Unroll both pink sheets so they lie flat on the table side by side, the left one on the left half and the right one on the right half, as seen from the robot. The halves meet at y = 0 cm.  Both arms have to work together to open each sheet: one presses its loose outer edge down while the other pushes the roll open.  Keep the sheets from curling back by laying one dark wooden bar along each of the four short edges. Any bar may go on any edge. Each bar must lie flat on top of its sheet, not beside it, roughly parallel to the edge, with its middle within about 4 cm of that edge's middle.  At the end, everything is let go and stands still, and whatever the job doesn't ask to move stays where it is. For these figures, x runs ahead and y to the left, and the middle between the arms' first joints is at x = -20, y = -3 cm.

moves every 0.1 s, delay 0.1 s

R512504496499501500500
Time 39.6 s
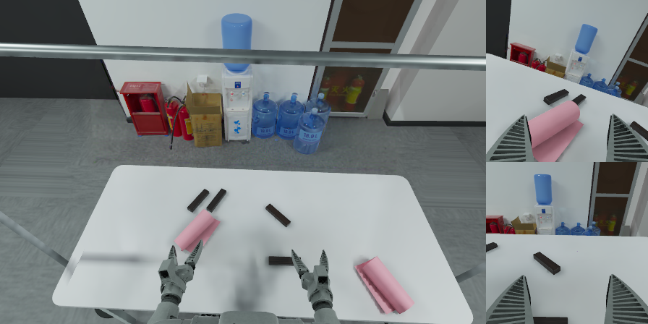C549 R572771354506537593600497495119e548725195 L449765363506535594594467506119e455725197

R524508493
R540514487498503501480
R552518483497505501480
R558519481496505501460e515505500
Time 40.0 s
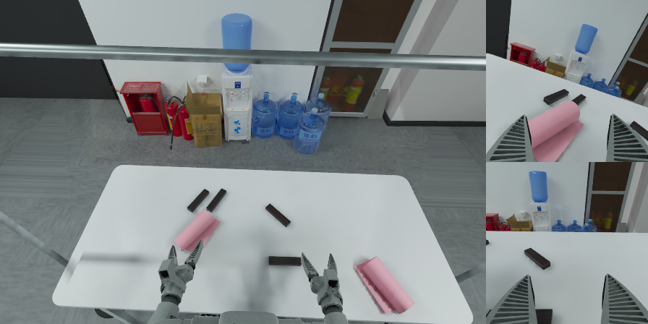C549 R587776349510540591600497491098e550726196 L449765363506535594594467506119e455725197

R559518482496505501468e523506500
R558518482497504500460
R558519482497504501470
R559518482497504501460
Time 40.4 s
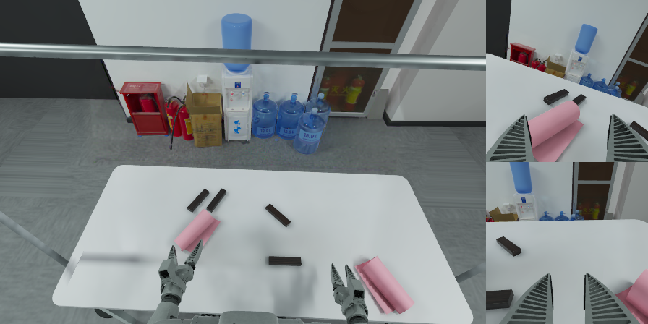C549 R609782341515544589599497485041e556729196 L449765363506535594594467506119e455725197

R559518482496504501473
R559519482496505501491
R559520483497504501505
R554521484497504502505
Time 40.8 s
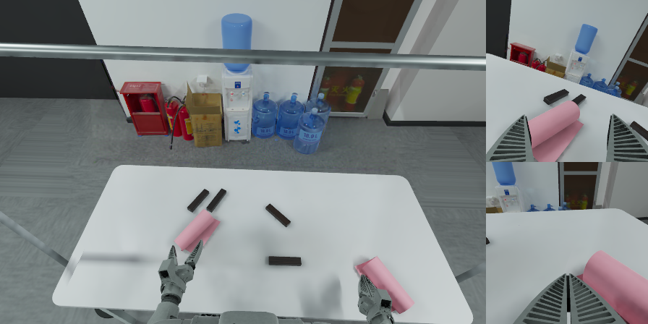C549 R633789332520549585598498479000e565733199 L449765363506535594594467506119e455725197

R551521486497504501505
R534520491498502501505
R521519495499501501505
R510510499500500500505
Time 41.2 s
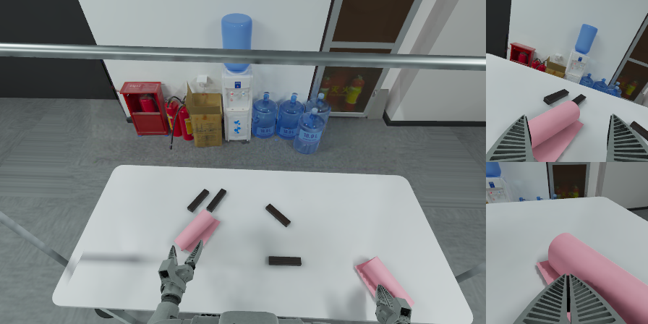C549 R651798326523552582597499474000e573737202 L449765363506535594594467506119e455725197

R503503501501500500505
R499500502501500500505
R499500501500500500505
R500500500500500500505
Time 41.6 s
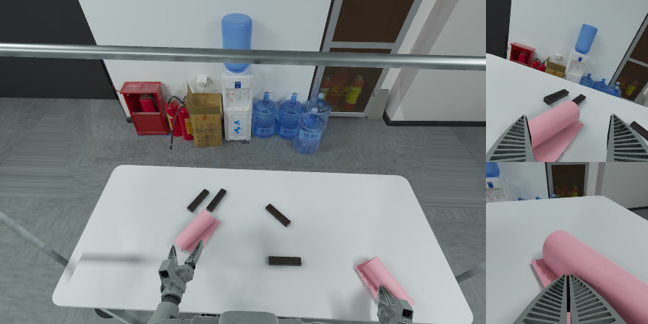C549 R652799326523552582597499474001e574739204 L449765363506535594594467506119e455725197

R500500500500500500505
R501513501500500500505
R502526502500500500505
R502526503500500500505
R503520503500500500505
R502512502501500500505
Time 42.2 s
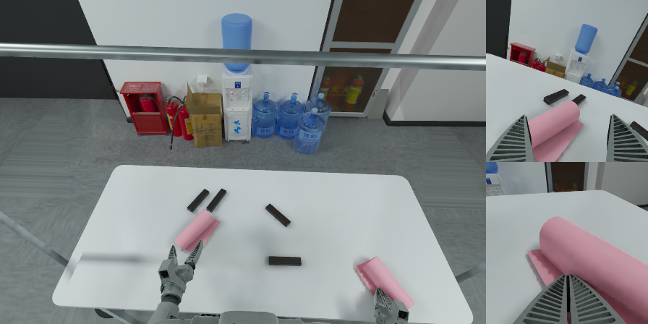C549 R652808326523552582597499474001e573741206 L449765363506535594594467506119e455725197

R501507501501500500505
R500505501500500500505
R499505501500500500505
R499503500500500500505
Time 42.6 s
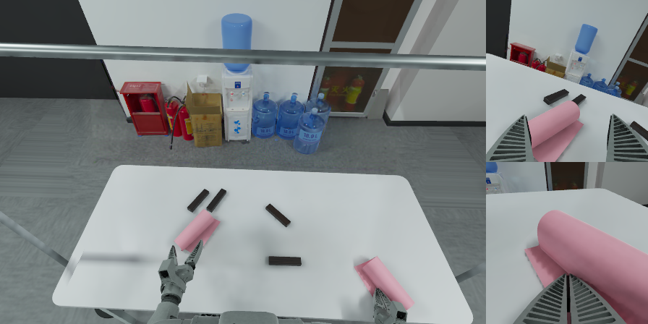C549 R653811327523552582597499474001e573743207 L449765363506535594594467506119e455725197

R500502500500500500505
R500502499500500500505
R500502499500500500505
R500502499500500500505
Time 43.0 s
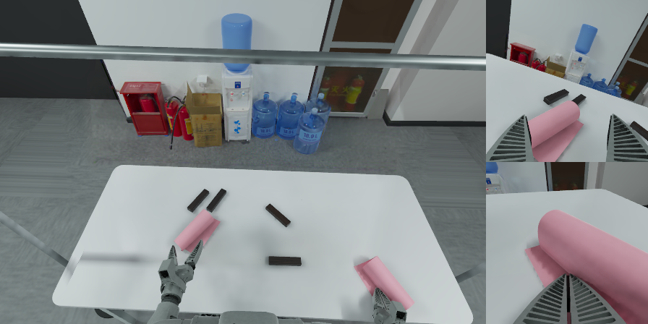C549 R653811327523551583597498474001e573743207 L449765363506535594594467506119e455725197

R500502499499500500505
R500501499499500500505
R499501499500500500505
R500501499500500500505
R500501500500500500505
R496501501500500500505
R492501502499500500505
R484501505500500501505
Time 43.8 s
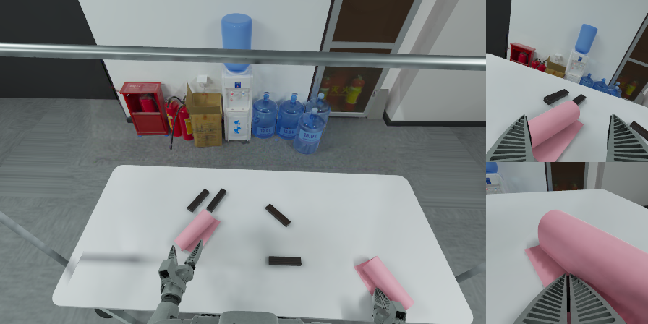C549 R652811328523551583597498474001e573743207 L449765363506535594594467506119e455725197

R480501506500500501505
R478501507499500500505
R476501507499500500505
R475501508500500501505
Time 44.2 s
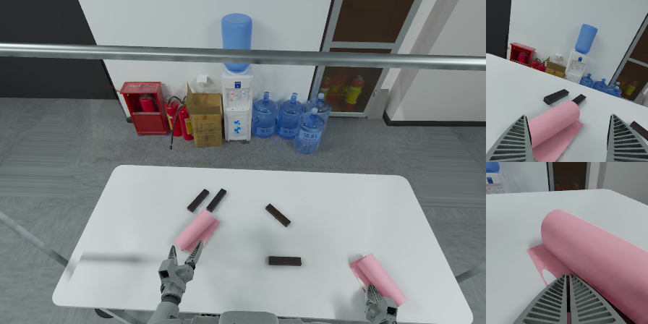C549 R643811331523552582597498474001e569742206 L449765363506535594594467506119e455725197

R475501508500500501505
R475501508499500500505
R475501507499500500505
R475501507
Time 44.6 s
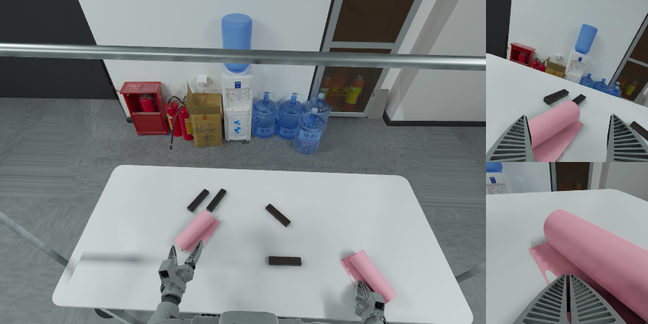C549 R633811336523552582597498474001e564742206 L449765363506535594594467506119e455725197

R475501507
R475501507
R475501507
R476501508
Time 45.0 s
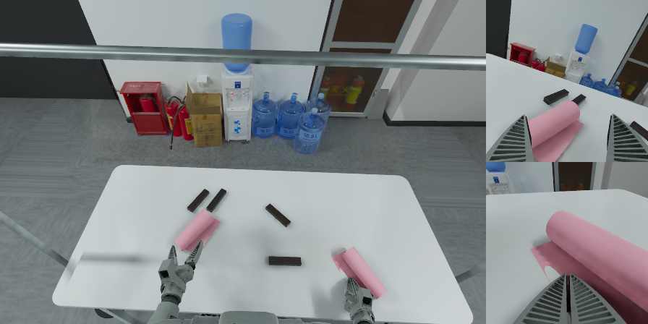C549 R623811339523552582597498474002e560741205 L449765363506535594594467506119e455725197

R476501508
R476501507
R475501507
R476501507
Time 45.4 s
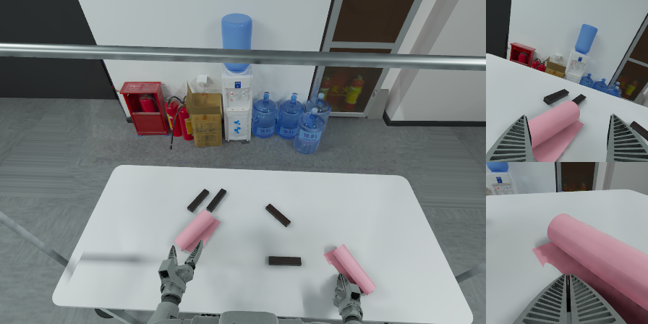C549 R614811344523552582597498474002e556741205 L449765363506535594594467506119e455725197

R476501508
R476500508
R476501508499500501500
R476501508
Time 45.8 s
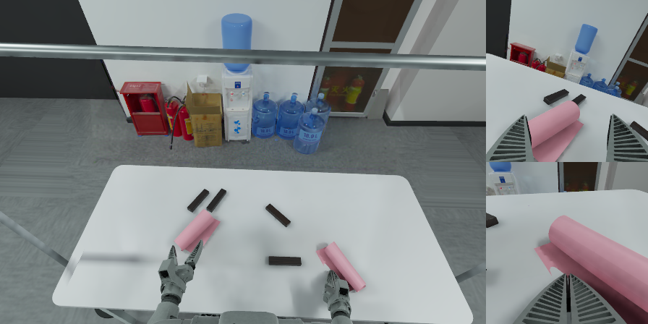C549 R604811347523552582597498474002e552741205 L449765363506535594594467506119e455725197

R476501509
R486501505
R496501501e503500499
R499501499e504499499
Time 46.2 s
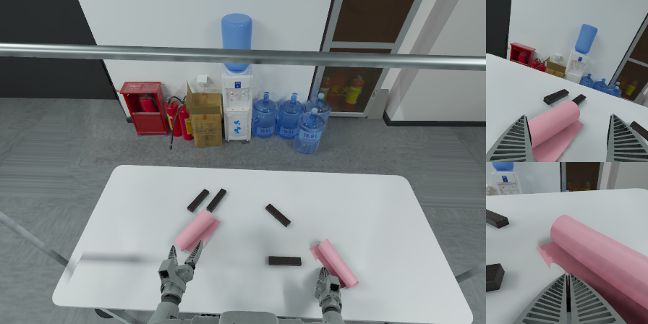C549 R598811350523553582597498475002e551741206 L449765363506535594594467506119e455725197

hold
hold
hold
R493488500500499501500
R487477501500498501500
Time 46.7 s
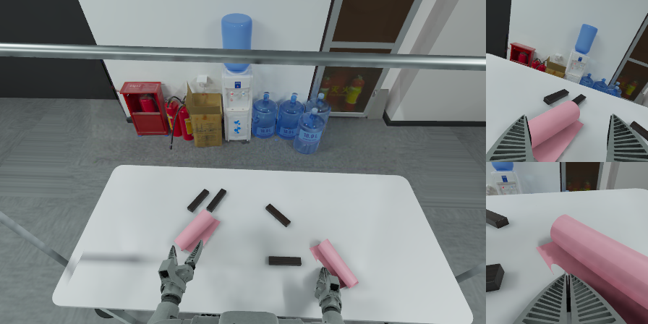C549 R598811349522553582597498475002e552740206 L449765363506535594594467506119e455725197

R467472508500492500500
R449474513500486500500
R439481517501483500500
R435489518501482500500
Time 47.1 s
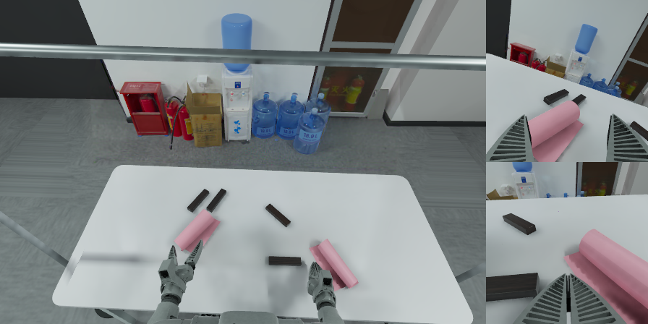C549 R582802353511554584599499488002e555739204 L449765363506535594594467506119e455725197

R435492520501481499500
R435492522501481499500
R434492523501481500500
R434491523502481500500
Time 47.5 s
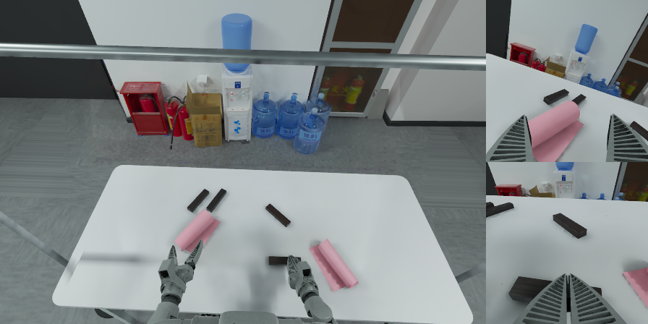C549 R552801361485555583598499518002e566746211 L449765363506535594594467506119e455725197

R436491522502481500500
R437493522502481499500
R437492523502481499500
R437492524502482499500
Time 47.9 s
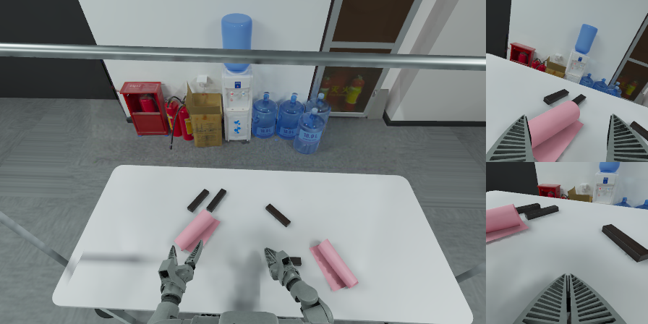C549 R528800367466554577591500541002e574756225 L449765363506535594594467506119e455725197

R437491524502482500500
R438491524502482500500
R438491525502482500500
R438490526502482500500
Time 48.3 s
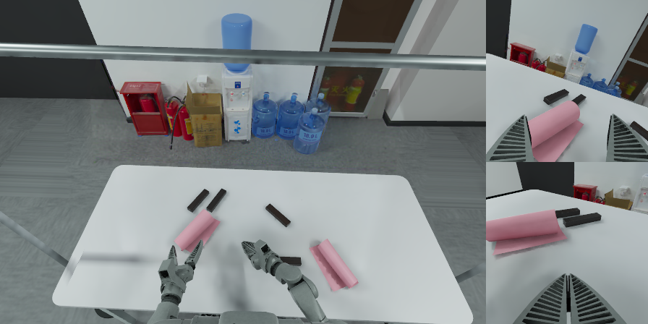C549 R498799375444554563575500566002e577765252 L449765363506535594594467506119e455725197

R438490526502482500500
R437490526502483500500
R441490526502484501500
R443490525503484501500
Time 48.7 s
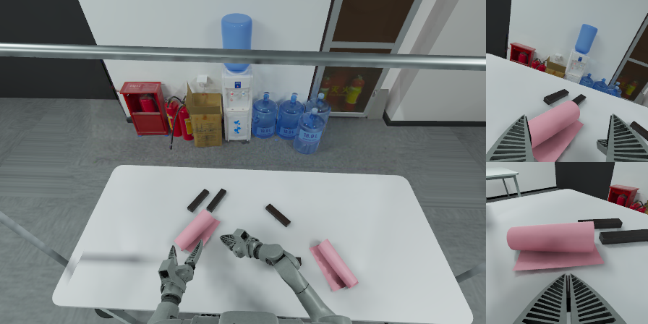C549 R474799382430554547556500583002e574766277 L449765363506535594594467506119e455725197

R458496520502489501500
R472500517502493501500
R485500509501496501500
R495496505
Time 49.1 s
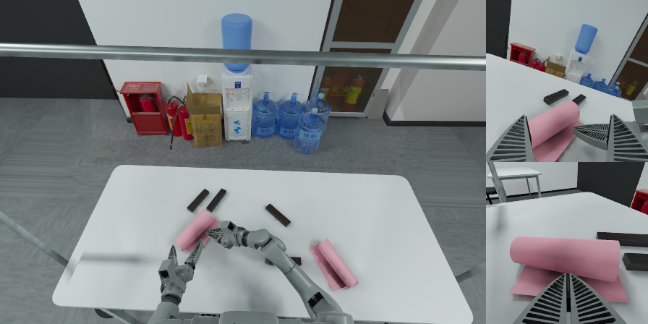C549 R462801387425554539546499589002e570764291 L449765363506535594594467506119e455725197

R498495502
R498496501
R498496501
R498496501
R499497501
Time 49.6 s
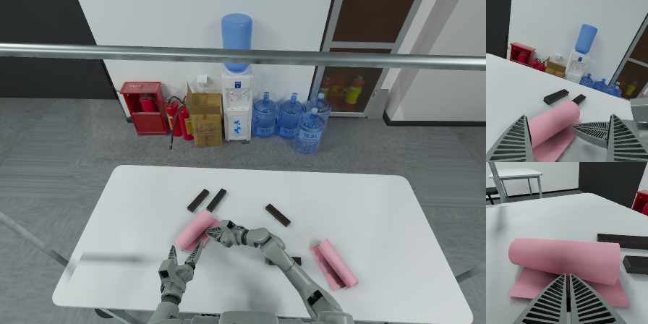C549 R462800388425553539545499589002e569764292 L449765363506535594594467506119e455725197

R499498500
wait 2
R494512505
R488526509
R491529506
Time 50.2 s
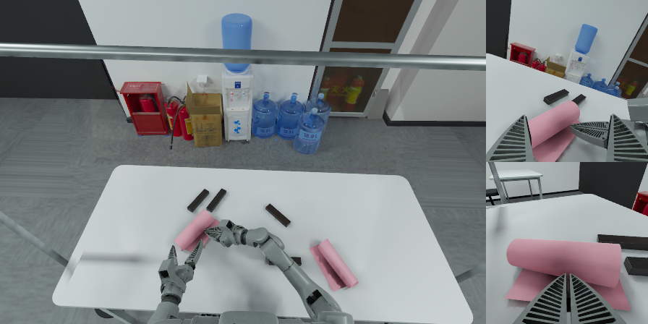C549 R459805390424553538545499590002e568764292 L449765363506535594594467506119e455725197

R496523504
R499515501
R500510499
R500507499
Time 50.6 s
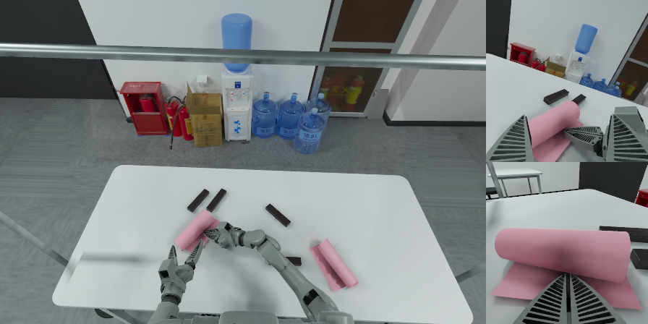C549 R458810391424552539545499589002e566764292 L449765363506535594594467506119e455725197

R500508499
R500506499
R500504499
R500503499
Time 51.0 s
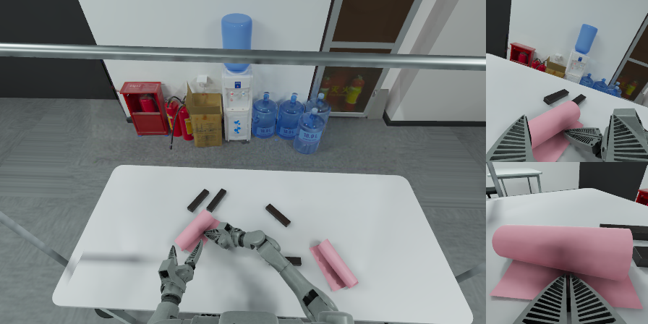C549 R458811391424552539545499589002e566764292 L449765363506535594594467506119e455725197

R500503499
R500502499
R500502499
R500502499
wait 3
R501501495
R501501491
R501502484
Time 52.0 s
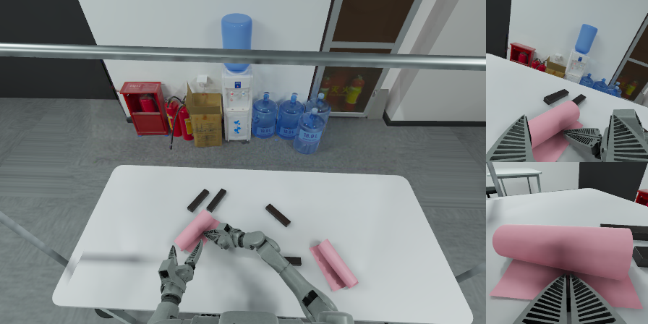C549 R458812390424552539545498589002e566764291 L449765363506535594594467506119e455725197

R501502481500500500500
R501502477
R502502474500500501500
R502502473
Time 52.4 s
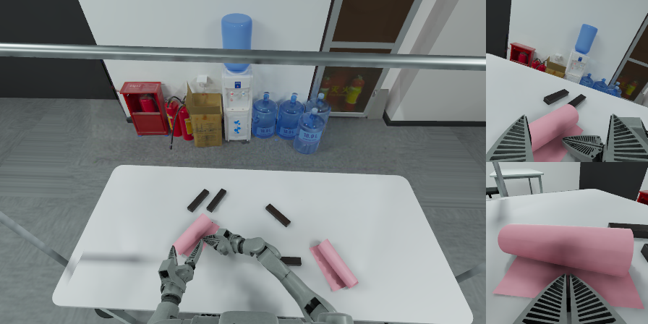C549 R457812383424551539545498589002e568766285 L449765363506535594594467506119e455725197

R502502473
R502502474
R501502473
R501502473500500501500
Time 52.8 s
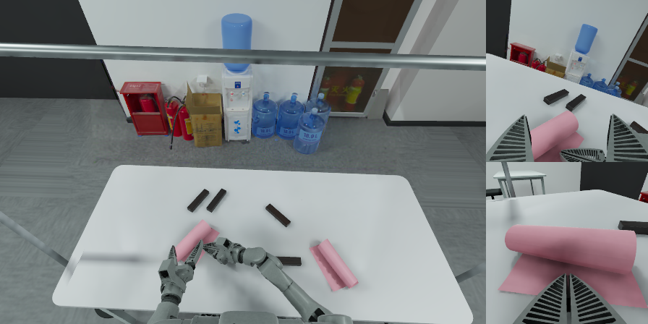C549 R457812371423551540545498589002e571767275 L449765363506535594594467506119e455725197

R502502473
R502502473
R501502472
R501502472
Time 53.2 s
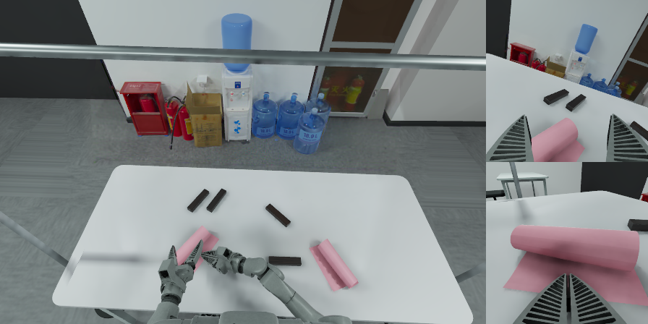C549 R457812361423549540545498589002e574768266 L449765363506535594594467506119e455725197

R502502473
R502502474500500501500
R502502473
R501501482
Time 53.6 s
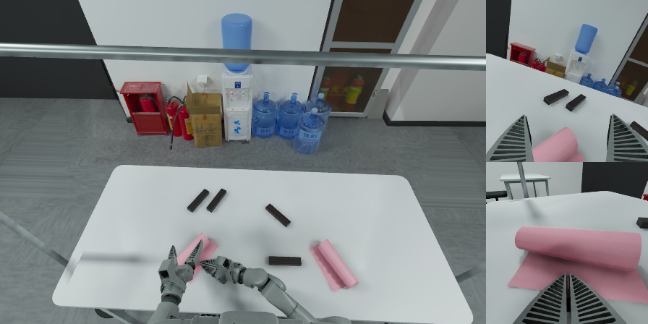C549 R457812353423549540545498589002e576767259 L449765363506535594594467506119e455725197

R500501492
R501501499
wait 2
L496504496499503501500
L492508493498506502500
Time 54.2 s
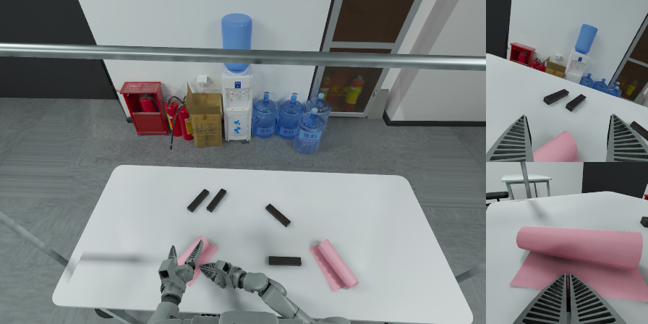C549 R456812350422548540545499589002e577767256 L448765363507535593595468505119e451725197

L487515487497511504500e463494495
L483520482496516505500e447489494
L477526475495523509460
L471530470495526511460
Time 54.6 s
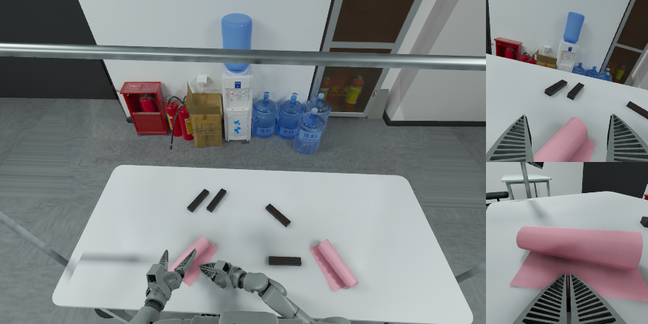C549 R456812349422548540545499589002e577767256 L440773354524542588596476485099e436721197

L464534466496529512460
L460535463497531514460
L459536466498528514460
L464534470499525513464
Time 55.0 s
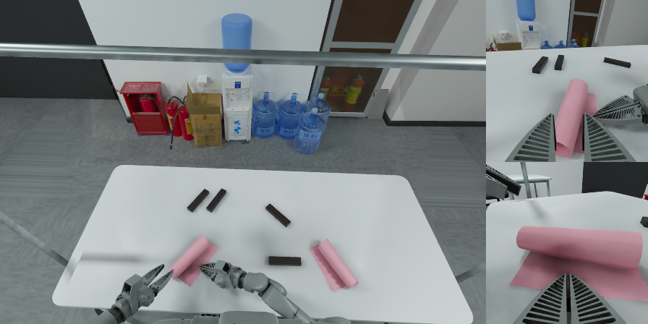C549 R456812349422548540545498589002e577767256 L424788338549552570585491448027e414716202

L475529482500516509479
L485525491501509505500e474493517
L495514496501505502506e483491510
L497504498500502501505
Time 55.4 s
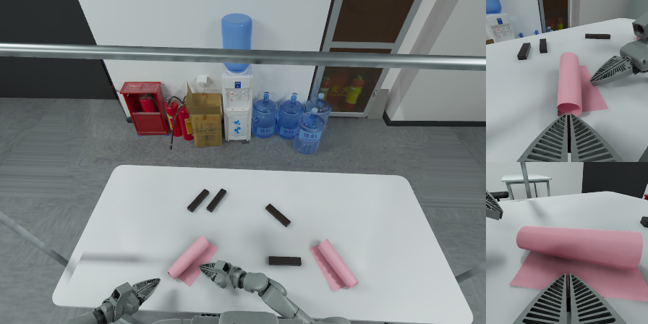C549 R456812349422548540545498589002e577767256 L417798333555556562575499434001e404715209

L500500500500500500505
L500500500500500500505
L500500501500500500505
L501499501500500500505
L500499500500500499505
L501500500500500499505
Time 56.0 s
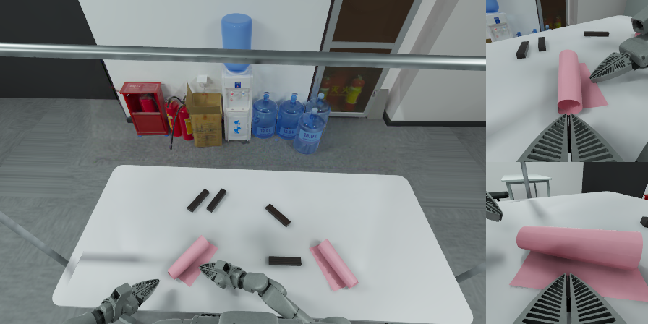C549 R456812349422548540545498589002e577767256 L416798333555556562575499434001e402714210

L500501500500500500505
L500500500500500500505
L500500500500500500505
L500500500500500500505
L505504505500500500505
R501502500 L510508510500500500505
R501502500 L512509513500500500505
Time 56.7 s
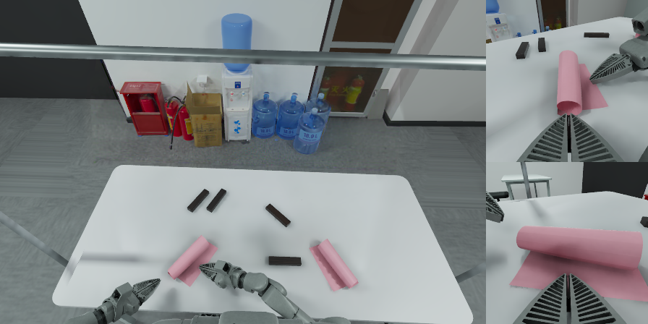C549 R456812349422548540545498589002e577767256 L419799334555556562575499434001e402715211

R501502500 L512508513500500501505e492499507
R501502500 L512510513500500501505e491499508
R501502500 L513511512499500500505
R501502500 L511511514500500500505
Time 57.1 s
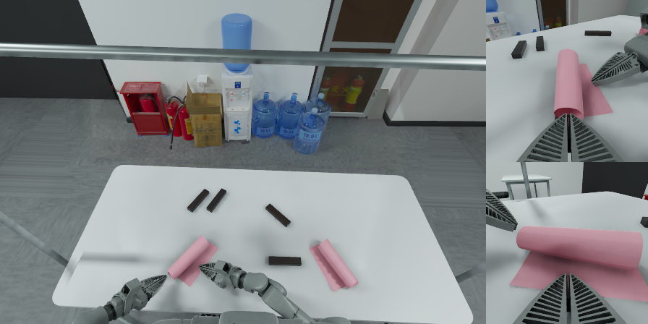C549 R456812350422548540545498589002e577767256 L424804339555556562576499435001e400717214

R501502500 L510512514500500500505
R501502500 L510512514500500500505
R501502500 L509513514500500501505
R501502500 L495508516499498501505
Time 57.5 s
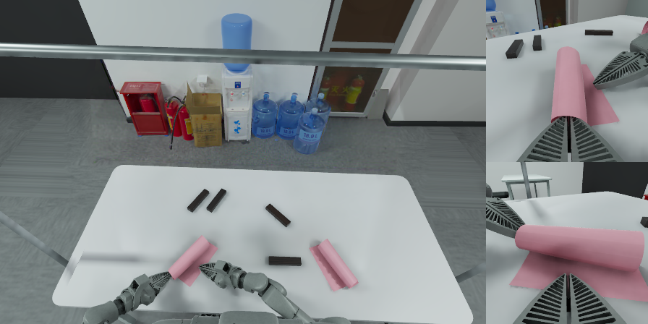C549 R456812350422548540545498589002e577767256 L429808345555555562575499434001e398721217

R501502500 L482503518499497501505
R501502500 L476500519499496501505
R501502500 L476499520500496501505
R501502499 L473500524499493501505
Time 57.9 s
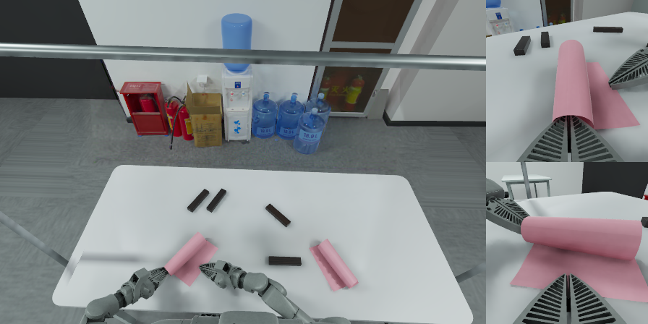C549 R456812350422548540545498589002e577767256 L423809351552557564578499437001e397723221

R501502499 L470501527498491501505
R501502500 L469500528498490501505
L469500529498490501505
R501502500 L473500527498490501505
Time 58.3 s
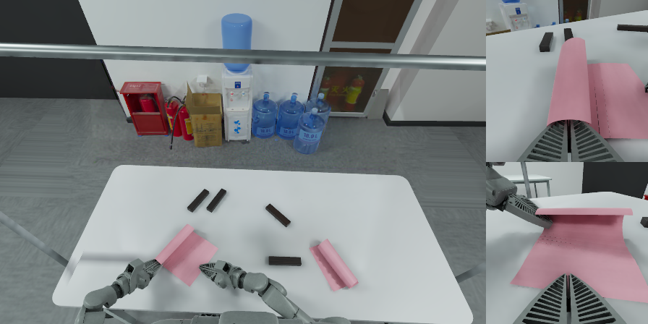C549 R456812350422548540545498589002e577767256 L412810362544559568585499447001e395726227

R501502500 L477499524498490502505
R501502500 L479499522498490501505
R501502500 L482498523498490500505
L482499523498490501505
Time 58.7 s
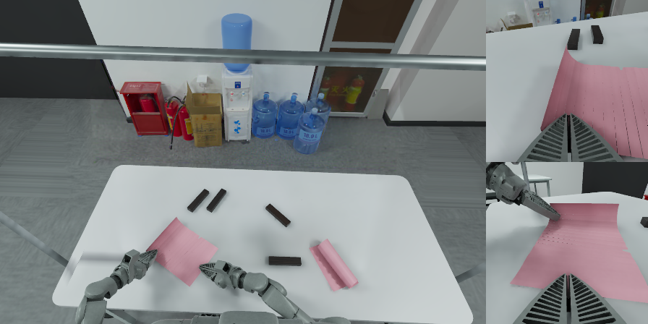C549 R456812350422548540545498589002e577767256 L401810373530562572592499462001e393729232

L482499523498490501505
L491498514499495500505
L499498506500499500505
L501500501500500499505
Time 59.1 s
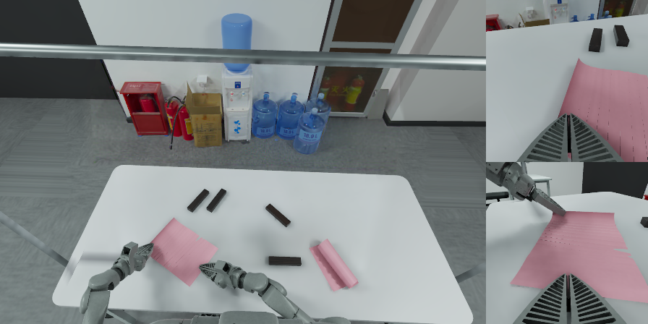C549 R456812350422548540545498589002e577767256 L397810380524564573595500470001e393731236

L501501500500500499505
L500501499499500500505
L501500499499500500505
L501500500500500500505
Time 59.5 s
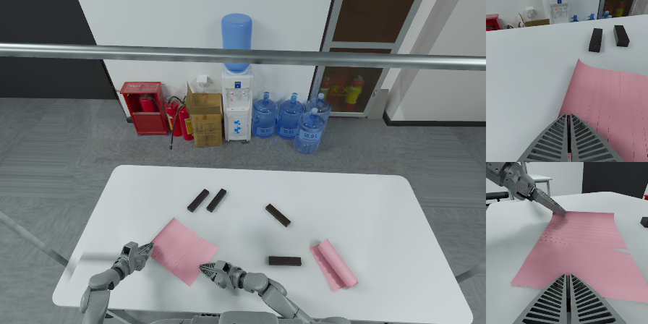C549 R456812350422548540545498589002e577767256 L397810379524564573595499470001e393731236

L500500500500500500505
L500500500500500500505
L500500500500500500505
L500500500500500500505
L500500500500500500505
L500500500500500500505
R506491498 L506488495500500500505
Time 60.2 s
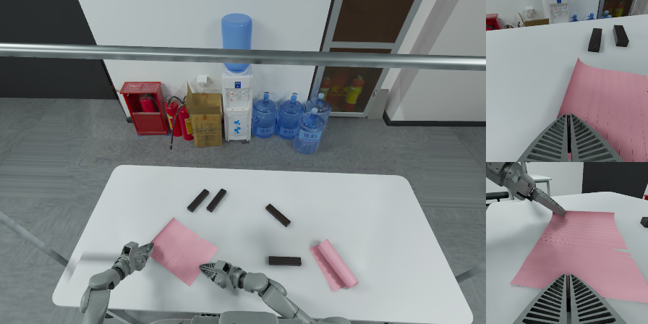C549 R456812350422548540545498589002e577766256 L397810379524564573595499469001e393731235

R512481497500501499500 L512477490500501500505
R530475495500504500500 L533471486500505500505
R544473492500506501500 L551471483500509499505
R553483487499506500500 L563479486501512499505
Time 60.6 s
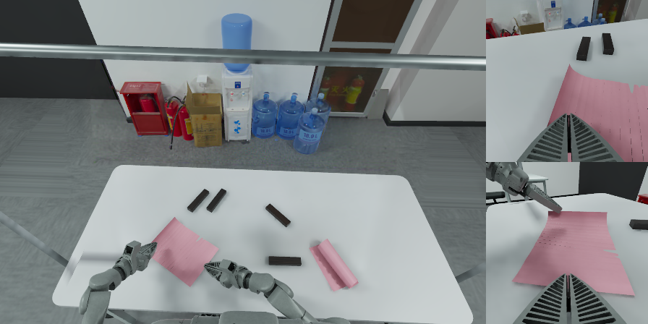C549 R468804348425549544550498587002e583763249 L409798375529563572593499463001e393728231

R557490485499507500500 L568488488500514500505
R558494484500507500500 L572493490500515500505
R556496482499507500500 L572495492501516500505
R555498482499507501500 L570498493501515500505
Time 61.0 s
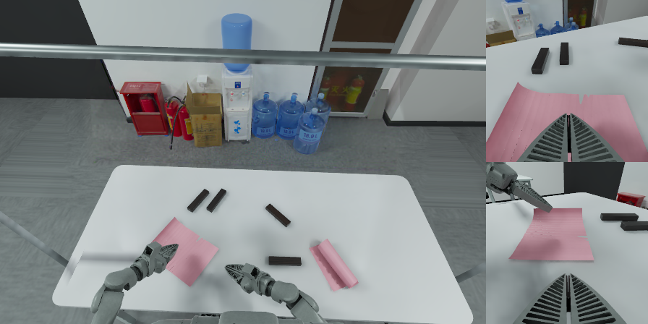C549 R493801345431550552559497581002e594753233 L438795370544562565583498445001e392726231

R555497482499507501500 L570497494502515500505
R555498481498506501500 L569495494502515500505
R554497481498506501500 L568494495502515500505
R555498482499507501500 L568495495502515501505
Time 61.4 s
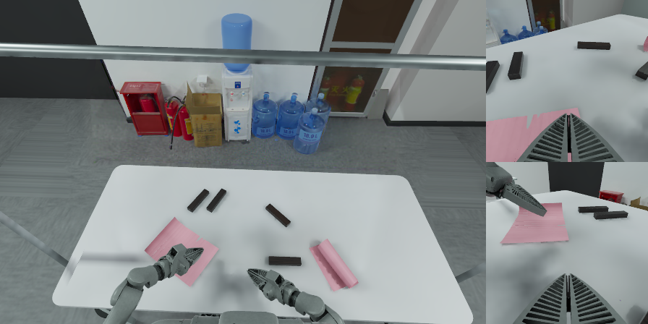C549 R515800341436550559566497575002e600739218 L465794365557560556572497430001e390727238

R556499483499508501500 L567496495502515501505
R557499484498508501500 L567495495502515501505
R558497486499508501500 L566494496502515501505
R558497488499508501500 L565493497503514500505e504519551
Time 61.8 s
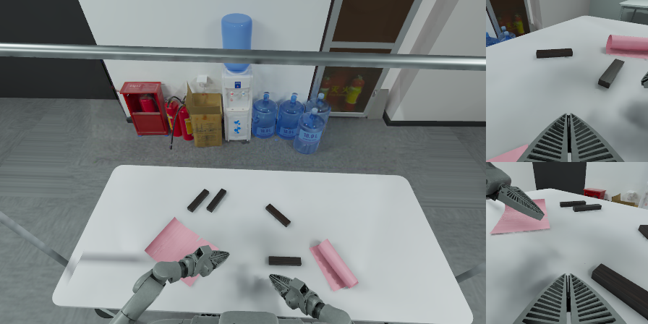C549 R539799335443550565574498567002e598726205 L494795359568560542555497416001e388732254

R559496488499508501500 L565492498503514500505e510522553
R560496489500508500500 L565492500503514500505
R560496490500508500500 L565491504504513500505
R560495490500508500500 L564492505504512499505
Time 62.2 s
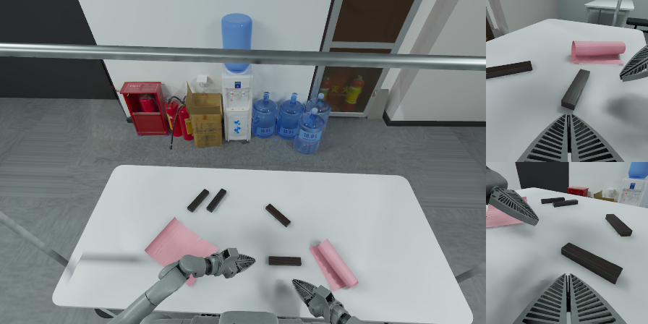C549 R566798329451551571582499558002e593718198 L527795351577559524532496405001e395741278

R560494491501508500500 L565492505504513499505
R560494491501508500500 L566493503503513499505
R561494491500508500500 L567493503503513499505
R561494491500508500500 L569495501502513499505
